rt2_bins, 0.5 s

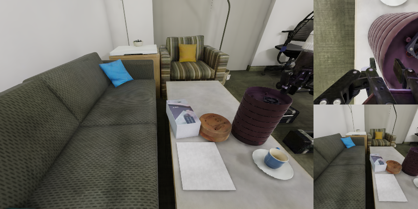R 647 -173 269, 0 8 -100, 18 98 8, 34. Camera 264 472 547, 82 -13 -55, -17 -98 -3

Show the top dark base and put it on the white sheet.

0 128 128 117 128 127 128 203
